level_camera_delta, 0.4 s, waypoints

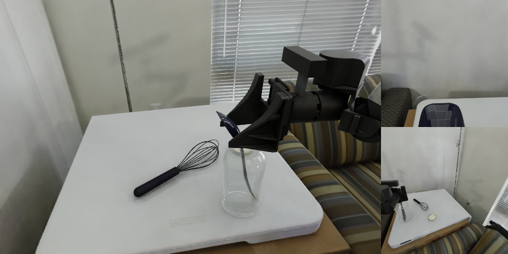R 68 238 377, -100 0 -10, -10 -1 100, 68. Camera 431, -1 51 86, 100 3 0

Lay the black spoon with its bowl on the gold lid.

R500498500501500501477
